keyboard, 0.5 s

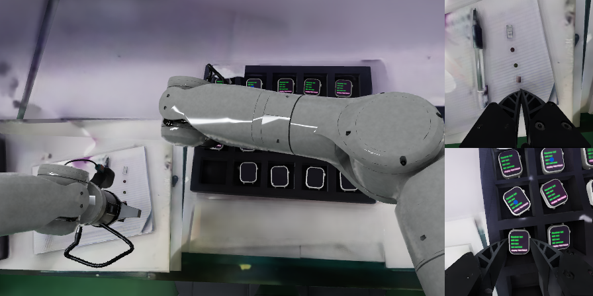R -129 825 240, 4 99 11, 98 -2 -18, 37. L -338 829 81, 0 100 0, 99 0 -12, 5. Camera 846, -13 96 26, 99 14 0

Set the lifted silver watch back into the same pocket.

R> x5 L> f1 x2
